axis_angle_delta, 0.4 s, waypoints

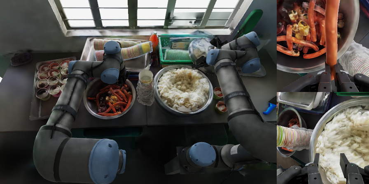R 477 -333 351, 13 62 -77, 24 -77 -58, 36. L 425 108 264, 1 -10 -99, 66 -75 9, 8. Camera -130 47 1081, 51 -3 -86, -4 -100 1

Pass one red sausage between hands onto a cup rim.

right position: 5.0 10.7 3.0; rotation: 0.18 0.98 0.07 21.8; gripper: 3.6
left position: 2.1 -6.2 9.7; rotation: -0.80 -0.20 -0.56 17.7; gripper: 0.0
